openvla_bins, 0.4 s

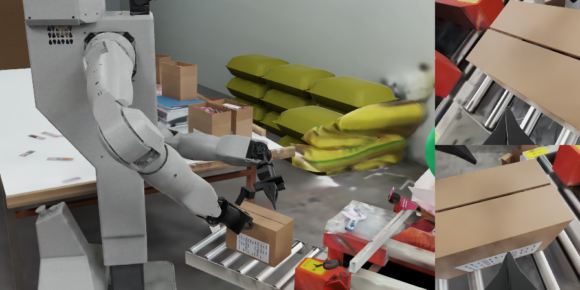R 103 255 1641, 64 38 67, 58 33 -74, 0. L 194 207 1767, 17 85 -51, -94 28 16, 0. Camera 839, 0 -94 -34

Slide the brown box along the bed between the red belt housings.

135 140 142 129 137 121 0 122 149 118 128 129 129 0
